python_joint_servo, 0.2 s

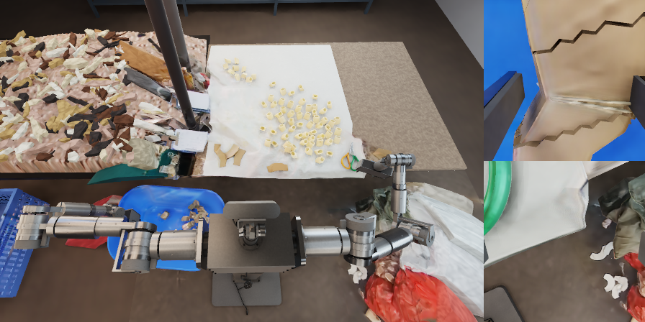R joints 127 -29 -92 -90 53 111 21, 420 -679 279, 24 -13 -96, -40 -92 2, 80. L joints -85 9 159 -121 -79 26 64, 152 593 107, -19 -25 -95, -98 -6 21, 53. Camera -151 29 1518, 47 -1 -88, -2 -100 0
right.servo_j([2.214, -0.512, -1.607, -1.568, 0.931, 1.931, 0.361])
right.gripper.move(0.080)
left.servo_j([-1.492, 0.155, 2.783, -2.115, -1.387, 0.451, 1.110])
left.gripper.move(0.053)

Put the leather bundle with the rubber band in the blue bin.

right.servo_j([2.436, -0.629, -1.710, -1.421, 0.865, 2.066, 0.269])
right.gripper.move(0.079)
left.gripper.move(0.011)
